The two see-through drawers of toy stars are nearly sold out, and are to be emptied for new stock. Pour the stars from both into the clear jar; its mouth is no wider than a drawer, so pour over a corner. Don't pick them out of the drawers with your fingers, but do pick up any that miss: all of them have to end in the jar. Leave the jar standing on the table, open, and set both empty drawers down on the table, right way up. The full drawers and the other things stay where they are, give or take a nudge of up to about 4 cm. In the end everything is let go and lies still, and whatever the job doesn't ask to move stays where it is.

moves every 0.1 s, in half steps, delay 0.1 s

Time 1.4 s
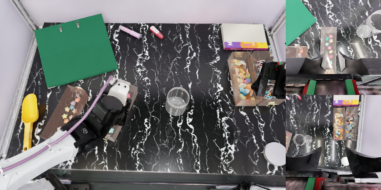C565 R594652331494571570600508500087 L476682323526561575593507463043

R502478508506496498500 L521502507505502486500
R502480508506496498500 L516494506503502489500
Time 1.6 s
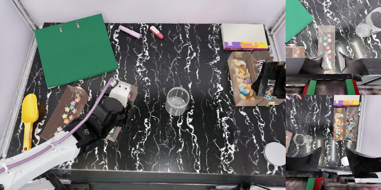C565 R594652331494571570600508501087 L477684323528561574592504462043

R500486506 L514494505504500491500
R499494502 L509498504502500493500
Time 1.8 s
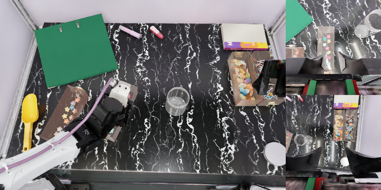C565 R594650332493570571600508502087 L478684323529560575592503461043

L509498504502500493500
L505500505
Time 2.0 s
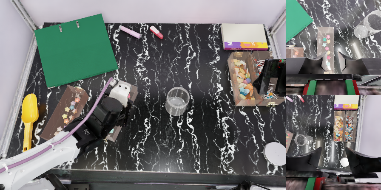C565 R594649332493569572600508503087 L478683324530559575592503461043

L502502501
hold
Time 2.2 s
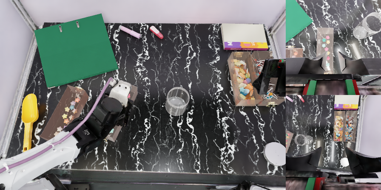C565 R594649332493569572600508503087 L479683324530558575592502461043

hold
hold
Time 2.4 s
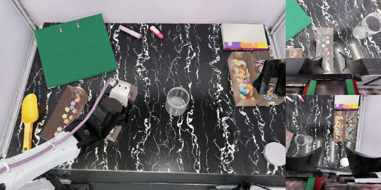C565 R594650332493569572600508503087 L479683324531558575592501461043

hold
L508504508503500497500
L517508516509502494500
